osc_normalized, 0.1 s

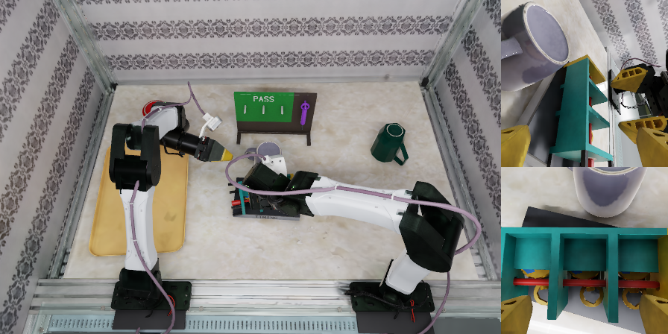R 243 -7 114, 53 15 -84, 19 -98 -5, 73. L 352 113 120, -22 -94 -24, -51 -10 85, 73. Camera -185 17 963, 51 3 -86, 1 -100 -3

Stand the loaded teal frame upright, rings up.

[0.003, 0.004, 0.006, 0.005, -0.003, 0.000, -0.57, 0.000, 0.000, 0.000, 0.000, 0.000, 0.000, -0.58]
